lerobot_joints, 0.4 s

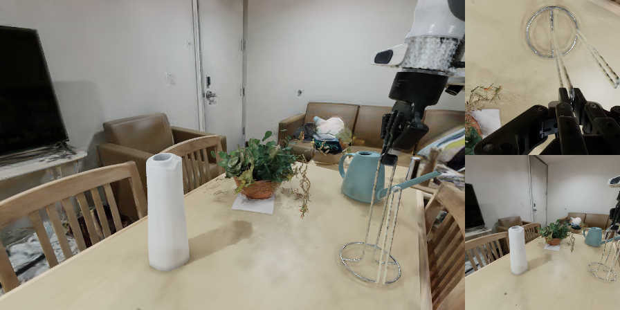R joints -9 -4 5 -137 9 138 -51, 506 -15 287, 8 9 -99, -62 78 2, 6. Camera 353 495 458, 75 -56 -35, -60 -80 0
{"j1.pos": -8.7, "j2.pos": -3.7, "j3.pos": 5.0, "j4.pos": -137.0, "j5.pos": 8.9, "j6.pos": 137.6, "j7.pos": -50.9, "grip.pos": 7}

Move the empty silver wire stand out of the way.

{"j1.pos": -8.6, "j2.pos": -1.6, "j3.pos": 4.8, "j4.pos": -136.7, "j5.pos": 11.5, "j6.pos": 142.0, "j7.pos": -53.5, "grip.pos": 0}
